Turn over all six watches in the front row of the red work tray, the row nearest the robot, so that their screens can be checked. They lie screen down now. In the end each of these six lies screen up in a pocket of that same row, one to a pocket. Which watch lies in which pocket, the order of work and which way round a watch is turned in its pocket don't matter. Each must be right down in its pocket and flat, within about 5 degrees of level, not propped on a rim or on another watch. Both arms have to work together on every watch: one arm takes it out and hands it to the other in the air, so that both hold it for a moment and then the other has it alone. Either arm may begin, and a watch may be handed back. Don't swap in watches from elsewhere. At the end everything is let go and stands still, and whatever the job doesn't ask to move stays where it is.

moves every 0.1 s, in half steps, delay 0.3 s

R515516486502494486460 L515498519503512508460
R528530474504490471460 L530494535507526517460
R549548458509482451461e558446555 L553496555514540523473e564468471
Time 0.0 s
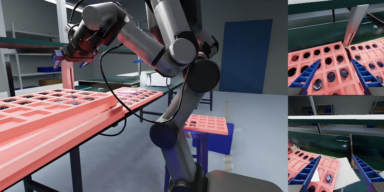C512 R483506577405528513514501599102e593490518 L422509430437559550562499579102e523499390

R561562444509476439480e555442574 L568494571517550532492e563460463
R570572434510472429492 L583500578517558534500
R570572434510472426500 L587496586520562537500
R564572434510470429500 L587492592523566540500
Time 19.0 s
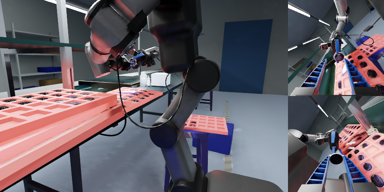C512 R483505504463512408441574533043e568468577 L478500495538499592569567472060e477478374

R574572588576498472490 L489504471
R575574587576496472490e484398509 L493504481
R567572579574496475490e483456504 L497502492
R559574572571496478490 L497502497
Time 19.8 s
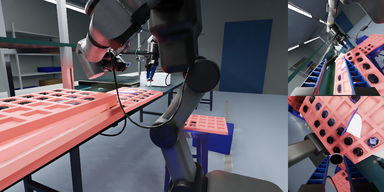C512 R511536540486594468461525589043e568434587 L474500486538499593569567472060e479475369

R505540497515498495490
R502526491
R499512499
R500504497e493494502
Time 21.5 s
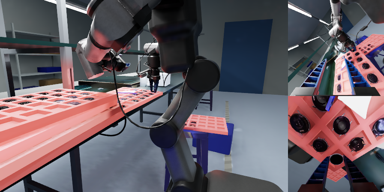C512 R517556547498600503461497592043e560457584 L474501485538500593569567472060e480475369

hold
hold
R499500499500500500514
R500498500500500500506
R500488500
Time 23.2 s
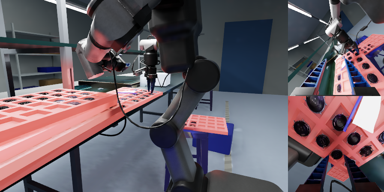C512 R511552532498600502471497596049e546465581 L474501485538500593569567472060e480475369

hold
R500506503
R502514504
R502520504
R503522500e482490502
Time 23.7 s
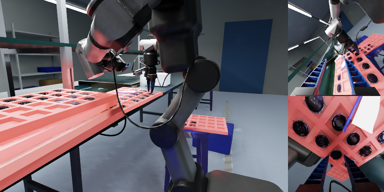C512 R511552532498600502471497596049e545464581 L474501485538500593569567472060e480475369

R503520497e476488503
R499510504
R500504503
hold
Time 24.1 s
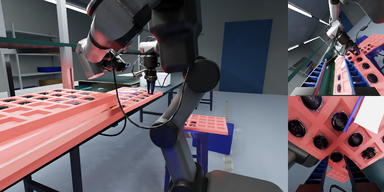C512 R511556532498600502471498596049e544464581 L474501485538500593569567472060e480475369

hold
hold
R500500500500500500482
R500500500500500500482
R500500500500500500489
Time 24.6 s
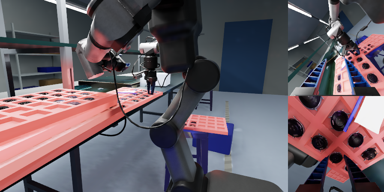C512 R511557532498600503471497596049e543463581 L474501485538500593569567472060e480475369

R500500500500500500489e486488504
R497478497496500502489e491468513
R494454497493498505490
R481426483468496517490
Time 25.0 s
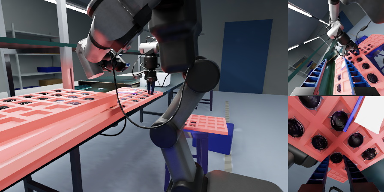C512 R511557532498600502471497596043e544462582 L474501485538500593569567472060e480475369

R472408472446494527490
R459400474438498533490
R448400462432498533490
R437406459431500535490 L503500508
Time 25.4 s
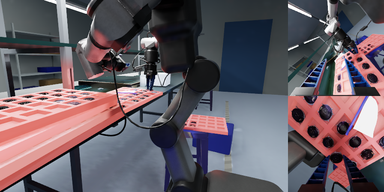C512 R508546528491598484467512594043e548450586 L474501485538500593569567472060e480475369

R422400446423500538490e539506495 L505500515
R403392437413502546490e536564492 L510498522
R384378428402504552490e530618484 L511498526
R377372424397506555490e523652475 L513498530
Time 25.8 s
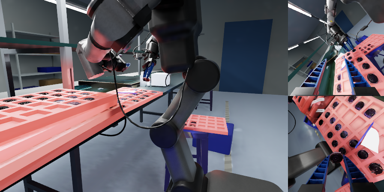C512 R502529519478580445457543580043e561433588 L474501486538500593569567472060e480476370

R376372429397508555490e509674460 L514498532
R395390446413510546490e500660452 L514498532
R430428464439508529490e489620452 L514498529
R469468478470502513490 L511498523
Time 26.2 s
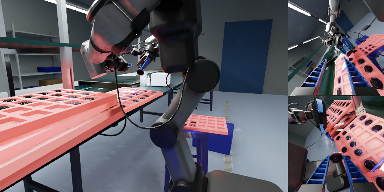C512 R491514506470543415443563552043e563446586 L476501492537500593569566472060e479478372

R486486485485500505490 L510498519
R494492492493500502490 L508498515
R496498496 L506498511
R499498499 L503498505
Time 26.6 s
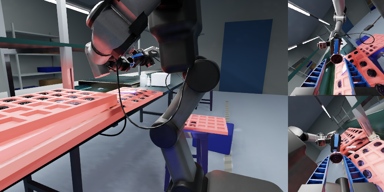C512 R480501499462502407431567529043e562468579 L478501497538500593569566472060e478480375

hold
hold
hold
hold
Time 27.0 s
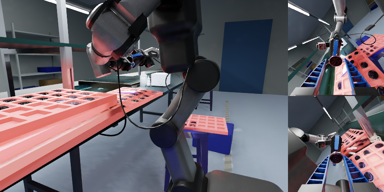C512 R479501498462500407431567528043e562469578 L479501499538500593569567472060e477481376

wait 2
L501500499500500500472
L503500500500500500472
L501502501500500500485
L500500500500500500490
L500500500500500500490
L500500500500500500490
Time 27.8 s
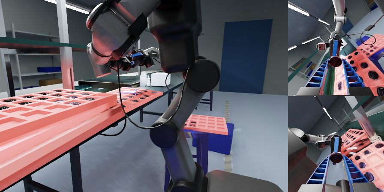C512 R479501498462500407431567528043e561469578 L479501499538500593569567472043e477481376

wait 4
R500500500500500500517
R500500500500500500517
R503500511500500500512 L496512486495500503490
R508500524 L493522472489500506490
R513504539 L492544458464500516490
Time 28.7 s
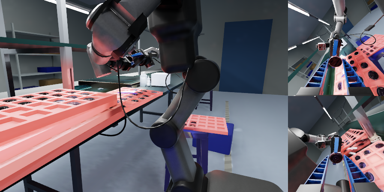C512 R479500498462500407431567528052e562469579 L480501499538500593569567472043e477480375

R517506547 L494558449442502526490
R517506547 L501568445432504533490
R517506544 L504578445428504535490e411354525
R512506532 L503580446427506536490e422398554
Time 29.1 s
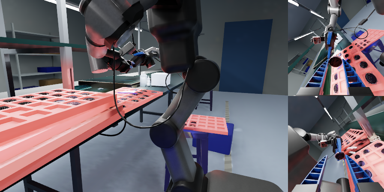C512 R481500503463499407431567527059e563467579 L478508492537521591564565459043e473471372

R506506524 L498594445416506543490e432460573
R502502513 L490610440402502552490e428508607
R500502506 L473622443394498564490e422548653
L449620455396494571490e427568689
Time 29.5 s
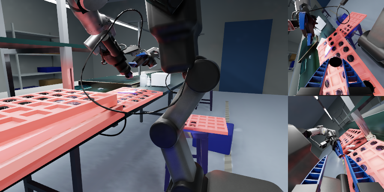C512 R484501510463500407431567527059e565465580 L481522483534561572553551432043e459451375

L436608472408492573490e440570720
L444580493432494560490e464550702
L469556502455500541490e487528658
L493532502481504515490
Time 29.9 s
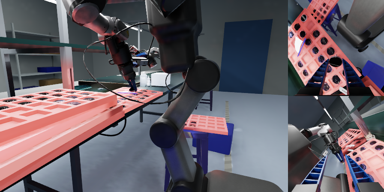C512 R484501511463500407431567528059e565465580 L484541472521594527540517410043e451456392

L499520499495502503490
L499510499e495488512
L501504499e495486509
hold
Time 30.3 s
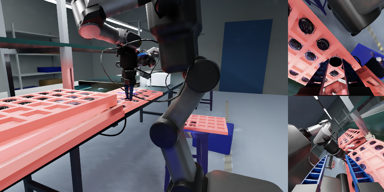C512 R484501511463500407431567528059e565465580 L478551472498600501539502408043e447462419

hold
hold
L497506500
L497512500
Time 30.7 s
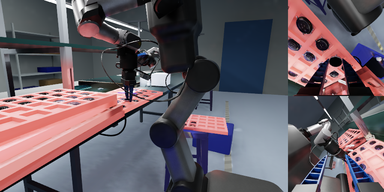C512 R484501511462500407431567528059e565465580 L478552472498600501539501408043e446461420

L499518499
L500520500e495488514
L501520499e495484517
L497510500
L499504499
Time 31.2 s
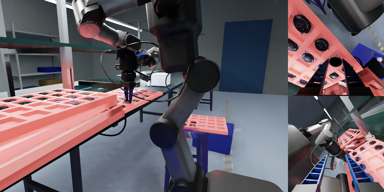C512 R484501511462500407431567528059e565465580 L478554472498600501539501408043e447462420

hold
hold
hold
L499500501500500500514
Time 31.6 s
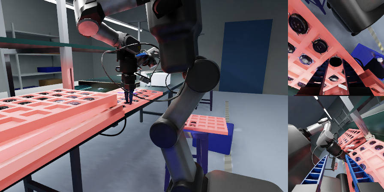C512 R484501511462500407431567528059e565465580 L478556471498600500539501408043e446460422

L499500501500500500509
L500488500
L500476500
L510470519e493474529
L519472539e499474552
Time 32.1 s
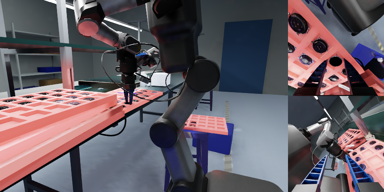C512 R484501511462500407431567528059e565465580 L478556471498600500539501408053e446460423

L532484561
L535496569
L528504555
L519510536e513494549
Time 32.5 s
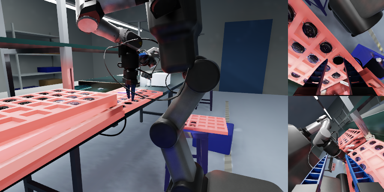C512 R484501511462500407431567528059e565465580 L481551477498600500539501408052e446456429

L508508515e506488529
hold
hold
hold
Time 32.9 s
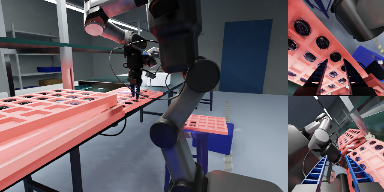C512 R484501511462500407431567528059e565465580 L486552486498600501539501408052e449457440

hold
L500506500
L500514500
L500518500
L500520500
L500520500
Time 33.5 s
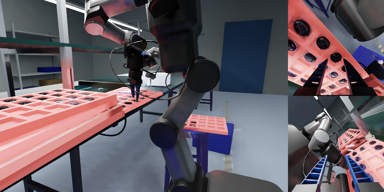C512 R484501511462500407431567528059e565465580 L486553487498600501539501408052e449457441

L501512499
L501504499
hold
hold
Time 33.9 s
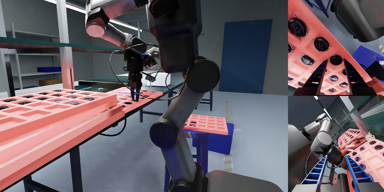C512 R484501511462500407431567528059e565465580 L486557487498600500539501408052e450459441

hold
L501500501500502500480
L501500501500500500480
L500500500500500500489
L500500500500500500489
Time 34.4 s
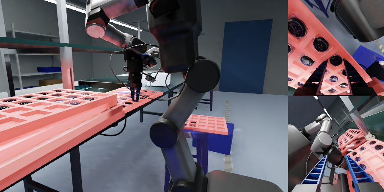C512 R484501511462500407431567528059e565465580 L486557487498600500539501408048e450459441

L500482500501500499489
L500466500
L495440506529500489490
L495424509555500477490
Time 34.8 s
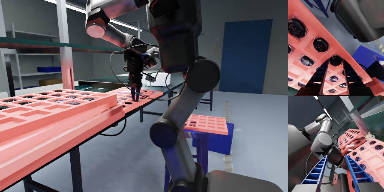C512 R484501511462500407431567528059e565465580 L486556487498600501539501408044e449458439

L487412502565496470490
L490406505570498466490
R497500495503500505500 L481404507573496466490
R495500488503500511500 L478406507572494465490
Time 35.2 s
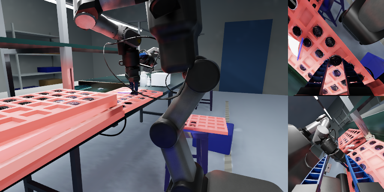C512 R484501511462500407431567528059e565465580 L485543489510595528540522411044e445452421

R493498478505500518500 L472412510569494465490e505416470
R491500471508500521500 L465410515572494468490e496448502
R491496468508500524500 L463408518572496471490e499496501
R490496467510500525500 L471412514568498469490
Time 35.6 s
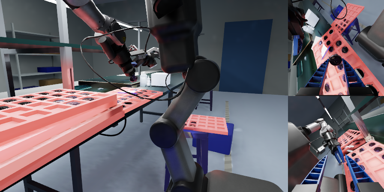C512 R483501510462500407427562530059e565466580 L484524492531564570550552431044e448444390

R488498468508500524500 L488438513552500475490
R490496469507498522500 L498462517537498482490e510566498
R492496474507500519500 L502474515523498489490e515556489
R492496479507500517500 L501484511515498492490
